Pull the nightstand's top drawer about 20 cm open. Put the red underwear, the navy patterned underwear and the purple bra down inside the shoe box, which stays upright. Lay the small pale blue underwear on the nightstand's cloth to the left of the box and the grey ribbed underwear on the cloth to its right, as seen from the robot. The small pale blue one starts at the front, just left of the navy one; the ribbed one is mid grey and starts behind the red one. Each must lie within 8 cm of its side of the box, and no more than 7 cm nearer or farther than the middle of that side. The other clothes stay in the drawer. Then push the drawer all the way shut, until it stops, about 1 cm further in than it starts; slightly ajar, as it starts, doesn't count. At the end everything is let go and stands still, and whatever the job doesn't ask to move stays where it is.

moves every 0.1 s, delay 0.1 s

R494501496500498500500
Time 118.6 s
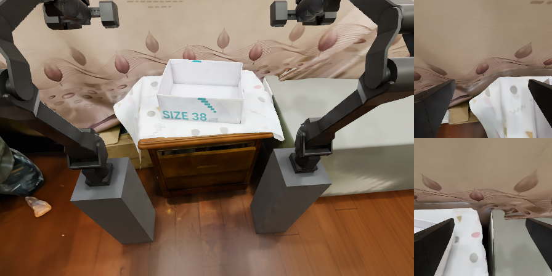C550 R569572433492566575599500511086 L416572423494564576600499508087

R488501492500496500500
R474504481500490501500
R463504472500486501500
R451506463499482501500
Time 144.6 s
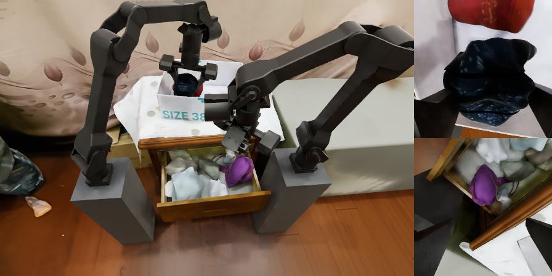C550 R530632353511597520420496559086 L484619406484599498598516492062

R499557487500495497500 L498522501
R502558493500497499500 L498516501
R504554496499498499500 L499509501
R504547496 L499506500
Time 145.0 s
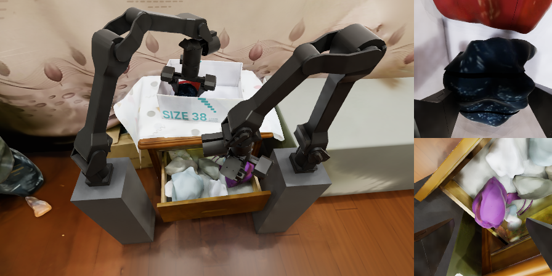C550 R530654348512597520416499554086 L483628406483599498598517492062

R502532497500498500500
R502520498
R501509500
R501503500
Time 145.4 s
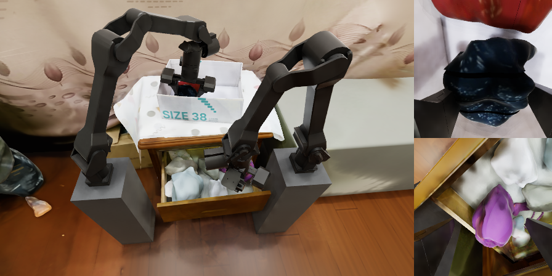C550 R531666347512597520415500552086 L482630406483599498598517492062

hold
hold
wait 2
R499504503499498500500 L499500500500500499518
R499508505499496500500 L500500500500500500518
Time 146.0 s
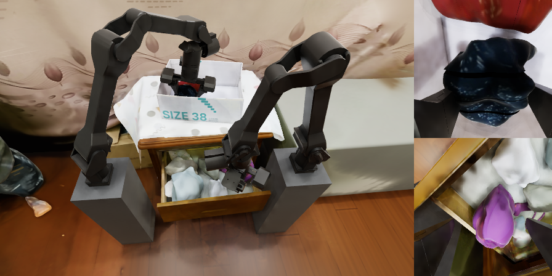C550 R531666347512597520415500552086 L482629406483599498598517492062

R499517511498493501500 L500499500500500500518
R499524515498491501500
R502529519498492501500 L500499500
R502531519498493501500 L501497500
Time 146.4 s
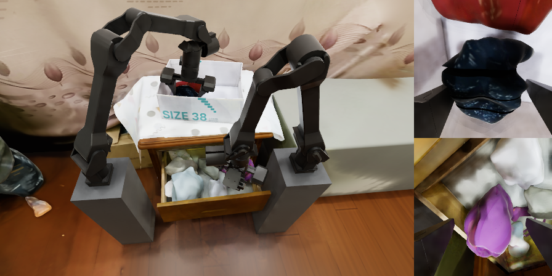C550 R531673351510598518410501543086 L482629406483599499598516492080

R504529517499497500500 L502489500
R503526514 L502482500
R503520510 L504469499
R502516509 L505460498
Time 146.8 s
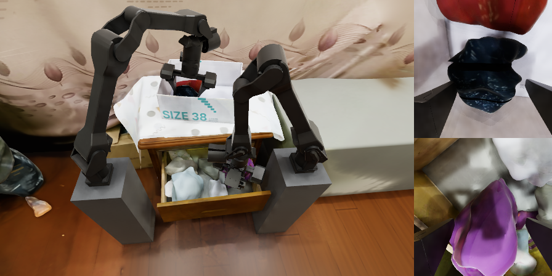C550 R532684357509598517408501540086 L483624407483599499598516492080

R501510506 L506456500504500496500
R500506503 L505459499507500493500
R500503501500500501495 L505470500507500493500
R501501500500500500495 L504479500505500494500
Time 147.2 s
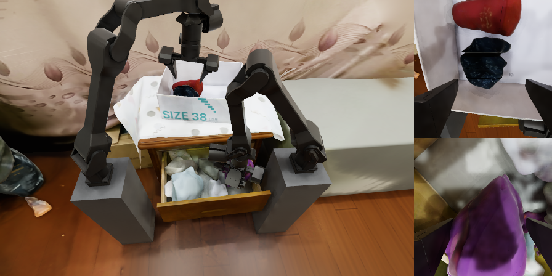C550 R533688359509598517408501540084 L486607406490599506599511492080

R500500500500500500492 L501492500502500497500
R500500500500499500492
R499500500500500500492
R501501500500500500492
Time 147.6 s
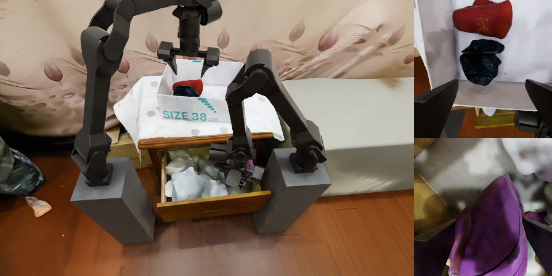C550 R533688359509598517408501540074 L486605406492599507599508493080

R499500500500500500492
R499500500500500500492
R500500500500500500492
R500500500500500500492
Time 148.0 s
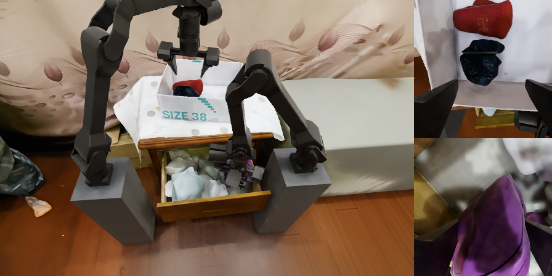C550 R533688359509598517408502540067 L486605406492599507599508493080

R500500500500500500492
R500500500500500500495
R500500500500500500495
R499497499500500500506
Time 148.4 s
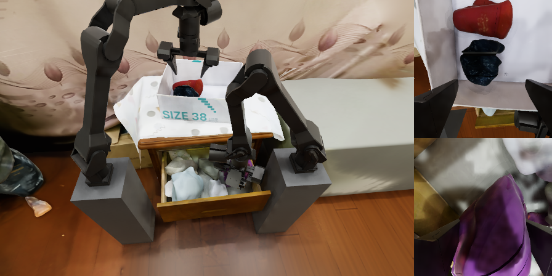C550 R533688359509598517408502540065 L486605406492599507599508493080

R499494497
R497486492
R496479487
R497471480
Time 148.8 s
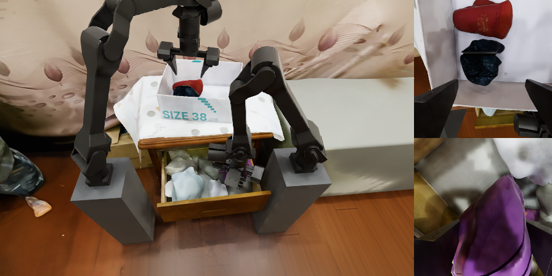C550 R532684358508598517408501539065 L486605406492599507599508493080

R497465475
R498456470
R499450468
R500443470 L499500499
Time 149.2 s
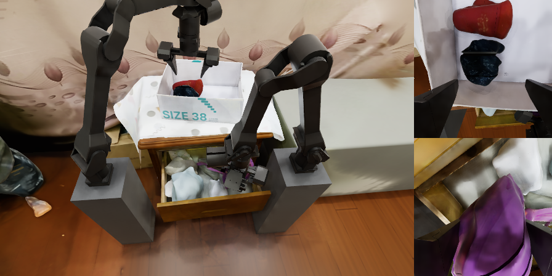C550 R530669348508598518408500539065 L486605406492599507599508493080

R501439472 L498499499
R501435479500502500500 L487498496500499500500
R502433485500503500500 L475497492
R503432493500504500500 L459495485500498500500
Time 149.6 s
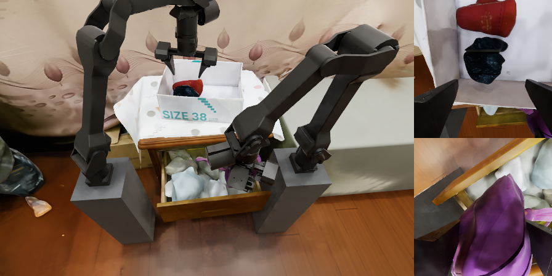C550 R530645338508598518409500541065 L483604405492599507599508494080

R503431497499504500500 L447494482501497500500
R503431504499506500500 L438494479501497501500
R502433509500506500500 L436493478500498500500
R500436519499507508500 L442494474500497500500
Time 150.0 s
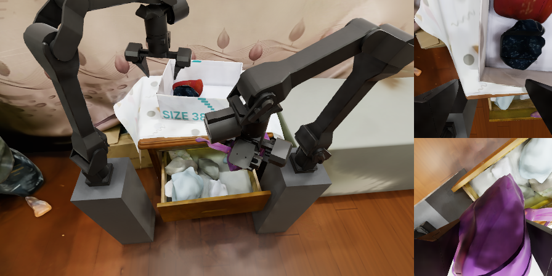C550 R530618337509598517412500547065 L462601397492599508600508497080

R499438526498508517500 L448495471500497500500
R495447537500508519500 L467501461500497500500
R493455545502508517500 L483505453500497500500
R489471554504508507500 L504511445500496500500
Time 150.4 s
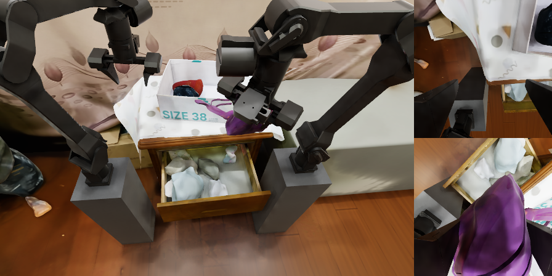C550 R528595349492599514419485557065 L445599383492599508600508500080

R486482559505507500500 L516514441501495500500
R484492564503506495500 L529519447500496501500
R483496567501506493500 L536522455500496501500
R481498567500506495500 L545526466500497500500
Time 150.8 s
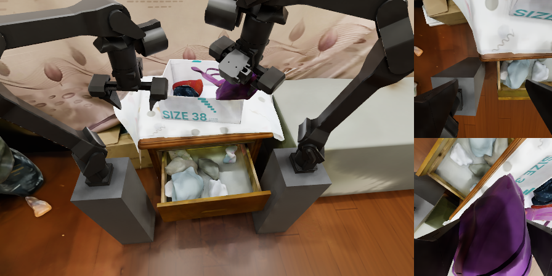C550 R520588376494598519425483564065 L455606359490599508599509507080

R481498566501507497500 L552530473
R483504559500506498500 L555532477501498500500
R485509553499505497500 L556533478
R490523537495505495500 L557533478500498500500
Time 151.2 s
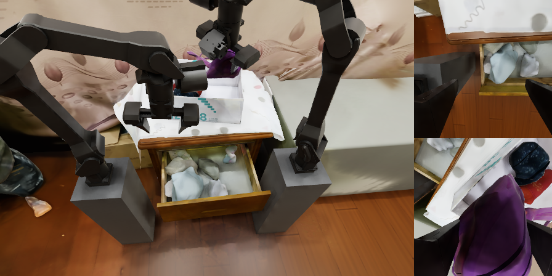C550 R513589397500598519430486571065 L474617351489599510599510509080

R493533525493505493500 L558532479
R498543512492508492500 L553535481500498500500
R500547508493512494500 L548538484
R503548506496513497500 L539544490
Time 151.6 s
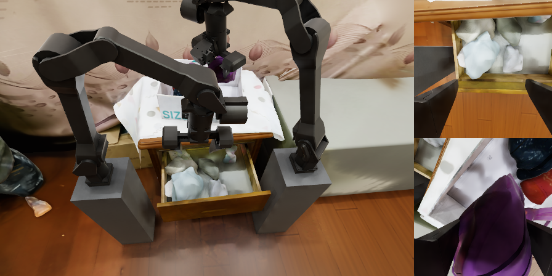C550 R511604406510599509436500577065 L496632344488599510599510511080

R504546506498512499500 L532548495500499499500
R503538506499507500500 L526552500
R502533506499503500500 L523554501
R502523504 L520549501
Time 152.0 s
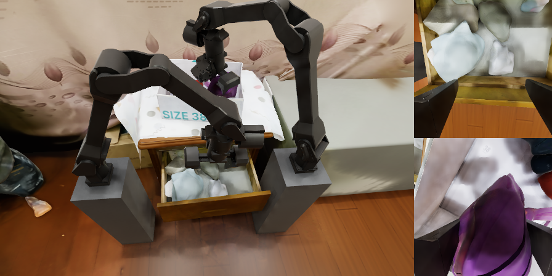C550 R512621408513599505448503585065 L508652343489599510599510512080

R502517502 L517543502
R502511501 L512529501
R501507500 L507519501
R500503500 L504508500
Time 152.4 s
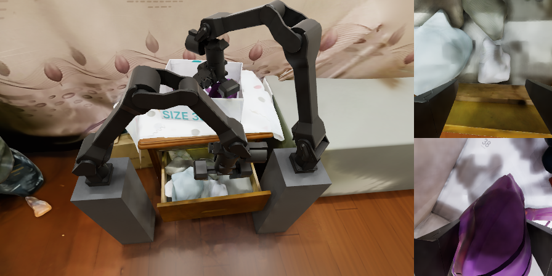C550 R513627409513599504448503585065 L513668343489599510599510512080

L502502501
hold
hold
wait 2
R500500500501500500515 L502504500
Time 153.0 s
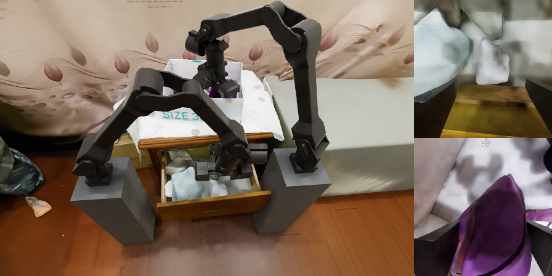C550 R513628409513599504448503585065 L513669343489599510599510513080

R500500500500500500515 L501509500
R500500500500500500509 L502520501
L503529502
R499499500 L501535503
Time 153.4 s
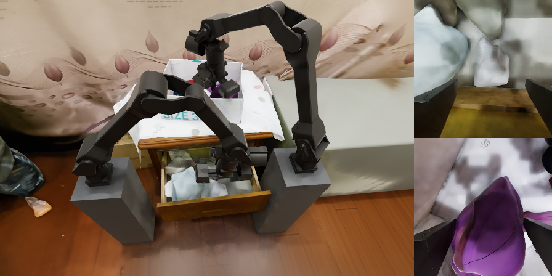C550 R513628409513599505448503585080 L514674343489599510599510513080

R500497500 L500537503
R499490500 L499534503
R498484500 L498530503
R498472500 L499523503
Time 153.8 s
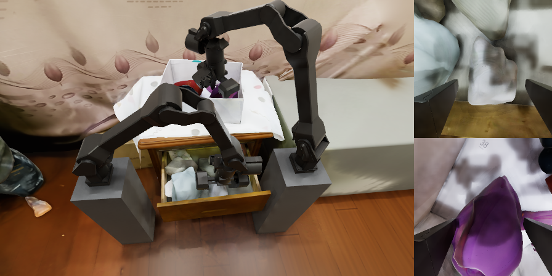C550 R513625409513599505448503585080 L513688345489599510599510513080

R497463499 L499518502
R497460499 L500512501
R497462498 L500508501
R497472499501500501500 L500503501500499500460
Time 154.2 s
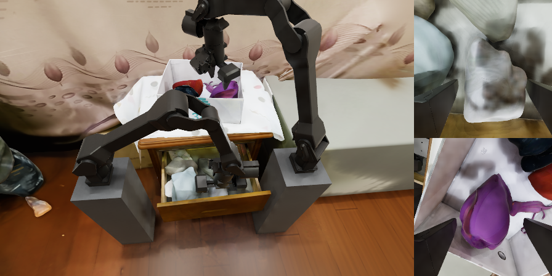C550 R511609409513599505448503585080 L513695345489599510599510513080

R498482499502500502500 L500501500500499500460
R499492500 L501500500500500500460
R499497500 L501500500500500500460
L500501500500500500464
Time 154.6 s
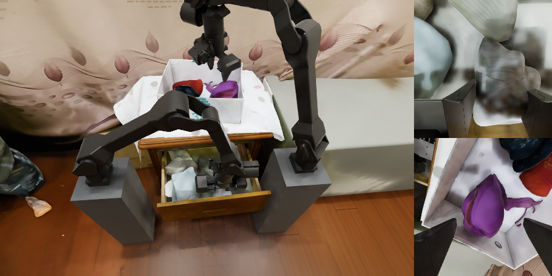C550 R511605409511599507448500585080 L513695346489599510599510513036

L499500500500500500465
L499500500500500500465
hold
hold
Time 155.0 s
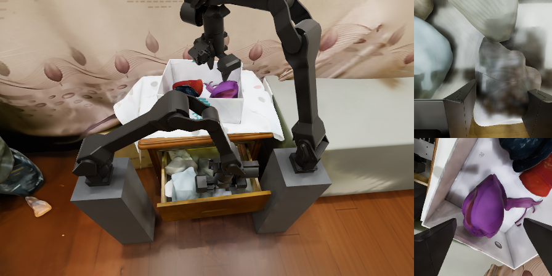C550 R510605409511599507448500585080 L513695345489599510599510513036

hold
L501496501
L500493500
R501500500 L500482501
R503500499500499500500 L500474503
R515498495502494500506 L498462503
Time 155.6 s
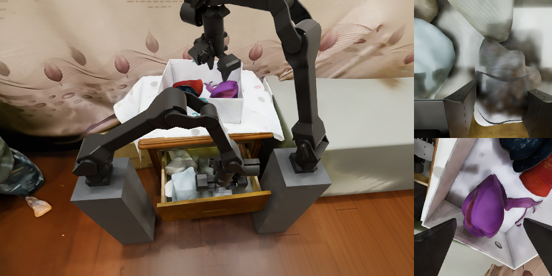C550 R511605409511599506448500585080 L513690346489599510599510513036

R526496492504489500505 L495455502
R543494487506482500500 L487447501
R554492483508477500500 L483442500
R560492479509474499500 L477438499
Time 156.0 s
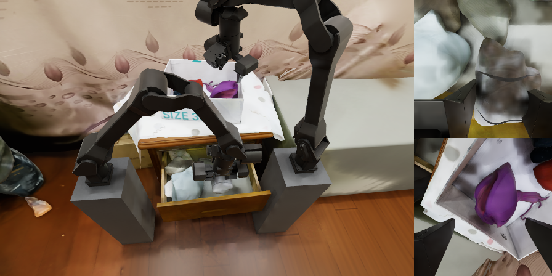C550 R523603405508599514433496574085 L510671346489599510599510513036

R560492478509474499500 L472437498
R544497473510472499500 L466440499500502498490
R528502468511469500500 L462444501500502496490
R502510460511466500500 L456449503500503494490
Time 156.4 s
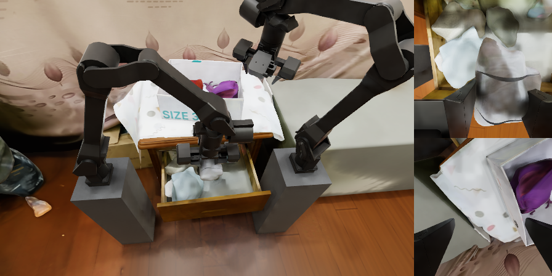C550 R544600396500596527410488542085 L499646346491599510599508512036

R485514456512466500500 L452452504500503492490
R472521454511468500500 L448459511500503492490
R469527455510472499500 L448464517500504493490
R466535458508479500500 L448473529500504493490
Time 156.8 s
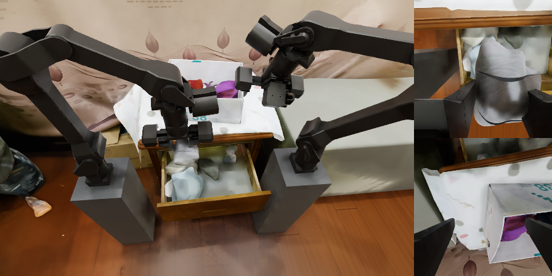C550 R539607378484591537401485495085 L480628348501599510600498508036

R465539461506485500500 L450479537500504492490
R465544463503489500500 L450485544500503493490
R465546464502491500500 L451486546500504493490
R470549472502491500500 L452488548500504493490
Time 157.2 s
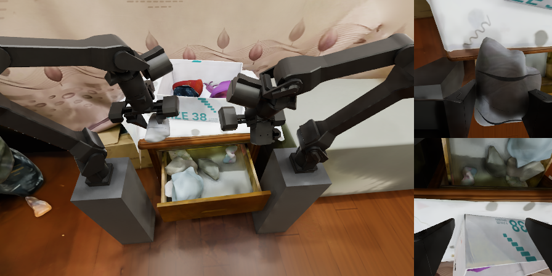C550 R526623362476588541405486473085 L459619363512599509599488504036

R475550479502490500500 L455489548500503492490
R485554492503488500500 L466495549500503493490
R491556500504487500500 L476501551500503494490
R496558507506487500500 L491508552500503494490
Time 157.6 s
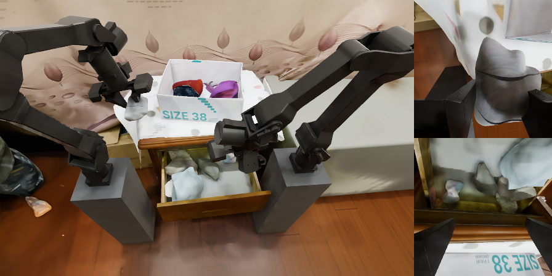C550 R518644356470587540410487459085 L443616381523597506597477500036

R496557509507487500500 L498513553500503494490
R498552508506488500500 L503516553500503495490
R498546507504489500500 L503515553500502495490
R499531505503492500500 L504515549500502495490
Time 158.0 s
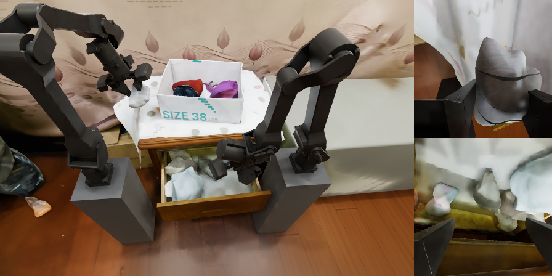C550 R518665359463584540418491443085 L441622402531595504595469497036

R499519504502495501500 L504516545500502495490
R500509502 L504517533500502497490
R501504501 L504517523
L503517511
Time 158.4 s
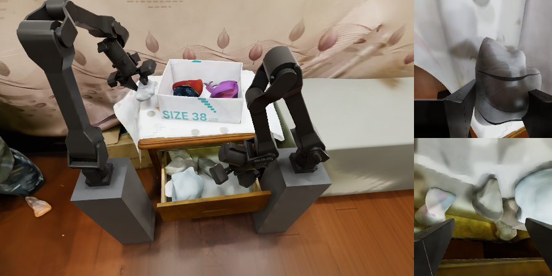C550 R518672360460583539422492438085 L442629417536593503593464495036

L503516504
L502511501
L502507500
L501503500
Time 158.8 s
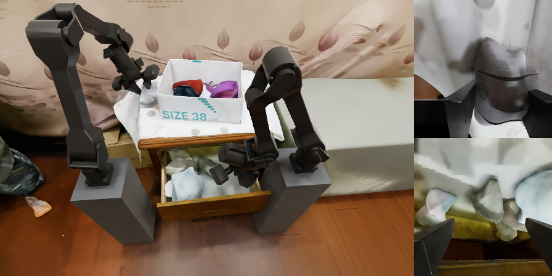C550 R518673360460583539422492438085 L443635419536593503593464494036

hold
hold
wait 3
R499504501 L500500500500500499520
R497508503 L500500500500500499520
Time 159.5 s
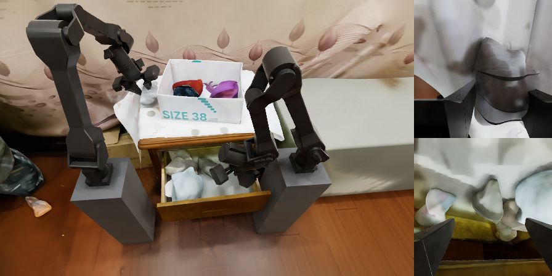C550 R518673360460583539422492438085 L443635419536593503593464494036

R492517506500500499500 L500500500500500500519
R488524509
R485529512499499500500 L499498500
R484530513 L498496500
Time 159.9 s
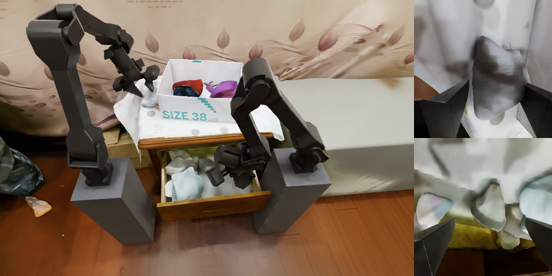C550 R514680362461583539422493437085 L443635419536593503593464494054

R485527513 L496489499
R486522512 L494483499
R489516511 L489472498
R491513509 L485465498
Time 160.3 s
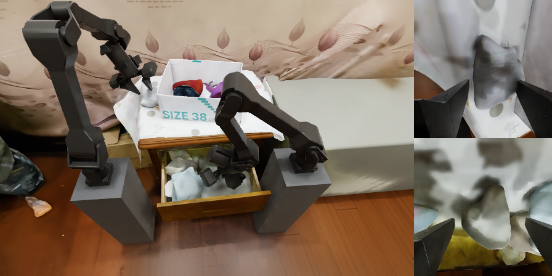C550 R508691367460584538423491437085 L441631419536593503593464495054

R494508507 L484461498
R496505505 L484463497
R498502502500500500460 L489472498
R498500500501500500460 L493482499
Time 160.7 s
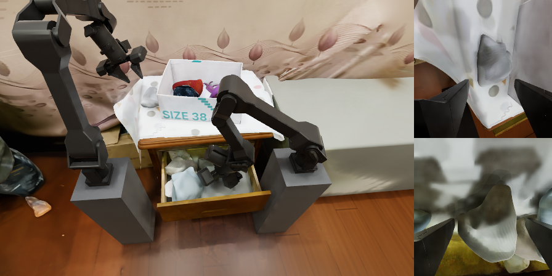C550 R506694369460584537423492437078 L435616418537593503593464495054

R500500500501500500460 L497492500
R501500501500500500460 L499497500
R499500501500501500460
R500500500500500500460
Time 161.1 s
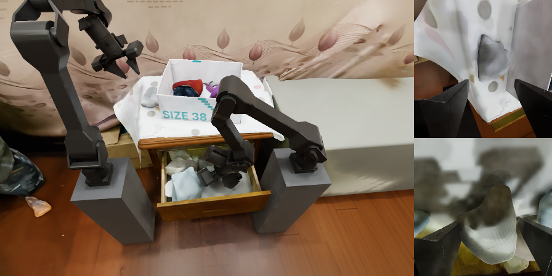C550 R506694369460584538423492437061 L434613418537593503593464495054

hold
hold
hold
hold
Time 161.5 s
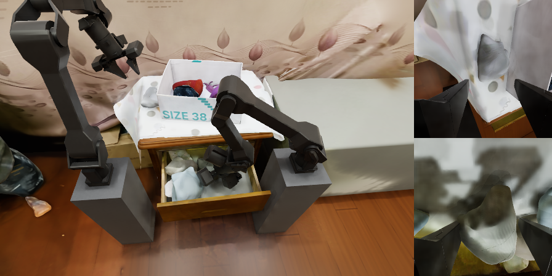C550 R506694369460583538423492437061 L434613418537593503593463495054

hold
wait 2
R502498498 L502498494501503501466
R503496497 L502496488502505502466
R508489493 L506491472504512505480
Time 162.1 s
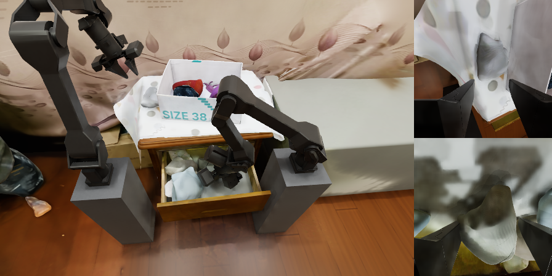C550 R506694369460584538423492436060 L434612416536593503593464492030

R511483489 L510487459506517507500
R515473484499501499490 L513483447508522509505
R516467481498502499490 L514481440509525511500
R514458476494505496490 L514481437509527511500
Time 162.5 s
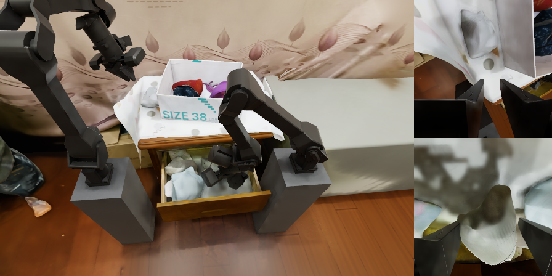C550 R512683363461584537423492437060 L440605396526597504589477461019

R512451472491507494490 L515483437509528511500
R510445470488509491490 L519490442508530508500
R511443469486511489490 L522496446507533506500
R514440476487511490490 L524504452506535504500
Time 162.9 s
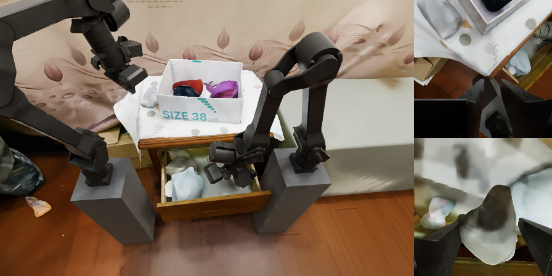C550 R516665354474591531416494446060 L447600375517598506571492430019

R519439483488510490490 L528509454505538503500
R524438493490509491490 L529512455504538502500
R527438499491509491490 L529512456504539502500
R532442507492511493490 L529513457505539502500
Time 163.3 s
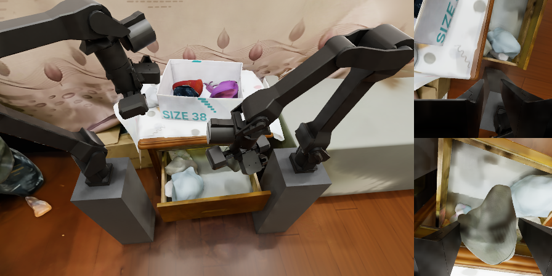C550 R523641348490598520408499460060 L458603357516599504526499404019

R535446513493512494490 L529514456505539502500
R540454522494516496490 L528521457507538503500
R543458529495517498490 L529527458508537504500
R543465535496518500490 L530536459510537505500
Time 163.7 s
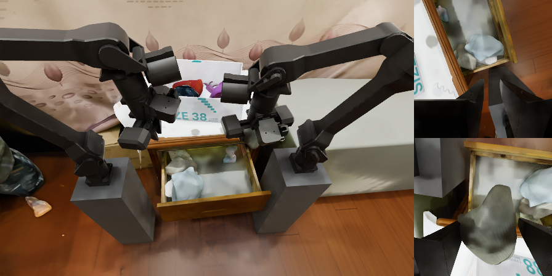C550 R537620355501599511402503479060 L470610340514599503472507404019

R541470538497518502490 L530542460512537506500
R533483546500516506490 L529546461514537506500
R526492553503513509490 L529546461514536506500
R517504560506511513490 L529546461514536505500
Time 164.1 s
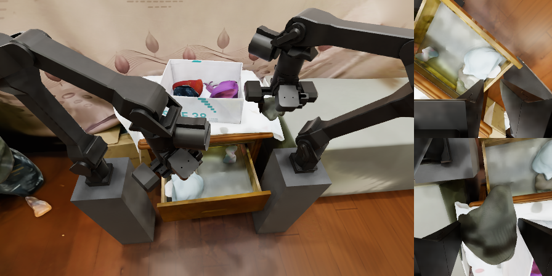C550 R551610372499600508400498503059 L482627325509599513428516433019

R511511564508509516490 L529546460513536505500
R504518560508508516490 L526547467512531505500
R500522555508507516490 L524548474510525505500
R493527544506506515490 L518550486507516503500
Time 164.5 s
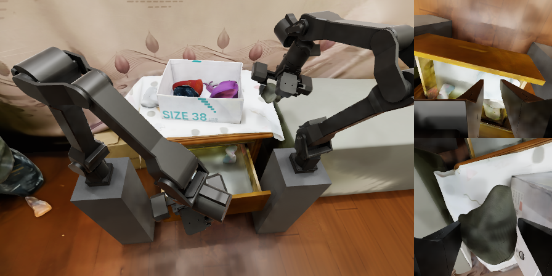C550 R554616395479596517404476514059 L493646311510596525404516476019

R490529536505504513490 L514552495505509502500
R489528524503502509490 L510552503504503501500
R491525516502502506490 L509552505503501501500
R494519509501501503490 L508547506
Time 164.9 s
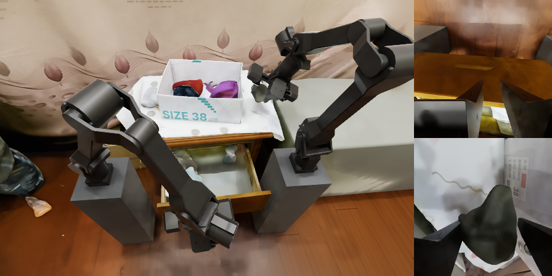C550 R549629408464590524410459518059 L499670310509595531402514488019

R496516504 L508542505502500501500
R498510502 L505529504
R499507501 L504518502
R499502501 L502508501
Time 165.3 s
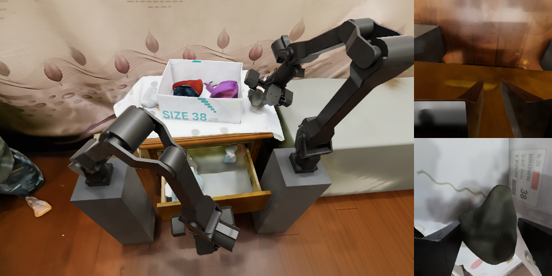C550 R548633409463590525411458518059 L500682312508594532402513488019

L501503500
hold
hold
R500501500500500500527 L500501502
